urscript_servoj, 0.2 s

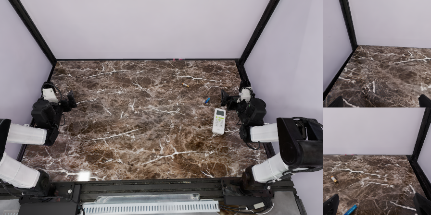R joints 2 90 20 61 -8 0, 400 -394 143, 98 8 -17, 8 -100 -3, 95. L joints -5 93 21 60 -12 -2, 403 402 127, 97 13 -21, 13 -99 1, 95. Camera -114 -30 838, 52 -3 -85, -3 -100 2
servoj([0.0319, 1.5791, 0.3487, 1.0612, -0.1314, 0.0035]) # right
rq_move(0) # right
servoj([-0.0833, 1.6263, 0.3705, 1.0483, -0.2067, -0.0340]) # left
rq_move(0) # left

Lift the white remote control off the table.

servoj([0.0554, 1.5365, 0.3300, 1.0095, -0.0914, 0.0117]) # right
